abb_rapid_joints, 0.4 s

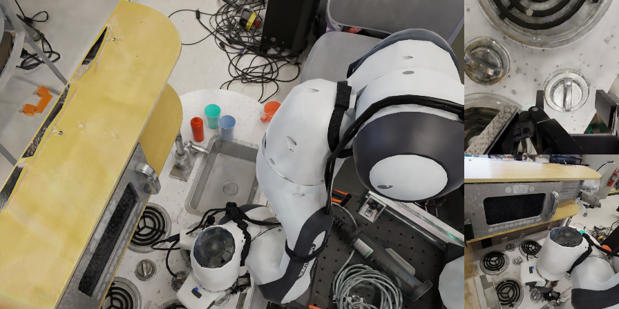R joints -5 53 13 -120 -50 168 -62, 488 141 92, 0 0 -100, -91 -42 0, 58. Camera 397 305 1090, 16 -46 -88, -94 -34 0
MoveAbsJ [-5.2,52.9,13.4,-119.6,-49.6,167.6,-62.3], vmax, fine, tool0;
g_MoveTo 58.2;

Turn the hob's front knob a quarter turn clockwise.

MoveAbsJ [-5.2,52.8,13.4,-119.7,-49.6,167.6,-62.3], vmax, fine, tool0;
g_MoveTo 18.1;
